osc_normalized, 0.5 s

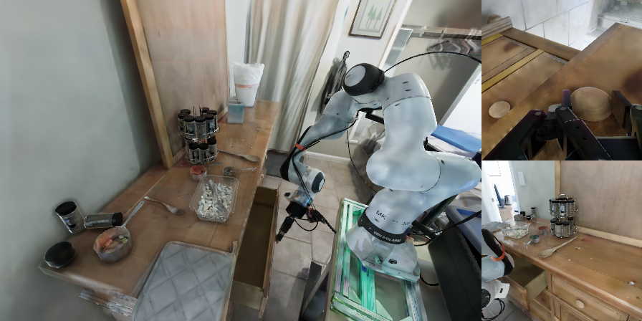R 297 55 105, 17 82 -55, -14 58 81, 45. Camera 238 599 817, 37 -75 -55, -88 -47 6

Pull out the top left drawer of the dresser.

[-0.004, 0.002, 0.001, 0.008, -0.005, -0.006, -0.55]
